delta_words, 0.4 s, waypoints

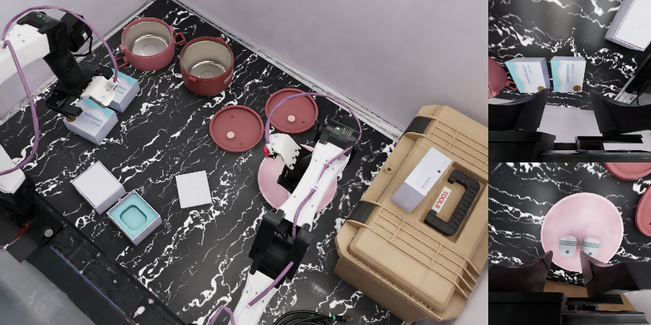R 165 1059 480, -42 89 16, 35 0 94, 59. L -369 1018 681, 27 95 -15, -47 -1 -88, 91. Camera 1131, 3 89 45, 100 -3 0

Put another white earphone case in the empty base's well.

R right 5 down 13 near 3 tipnear 4 cw 6 tipright 5 close 1 L right 0 tipaway 0 open 1
